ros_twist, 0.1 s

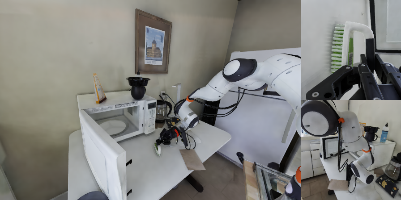R 586 -79 61, 40 86 -32, 22 25 94, 18. Camera 257 463 553, 58 -76 -29, -79 -61 4

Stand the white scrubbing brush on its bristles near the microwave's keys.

twist: {linear: {x: 0.000, y: 0.000, z: 0.000}, angular: {x: 0.00, y: 0.00, z: 0.00}}
gripper: {position: 0.038}
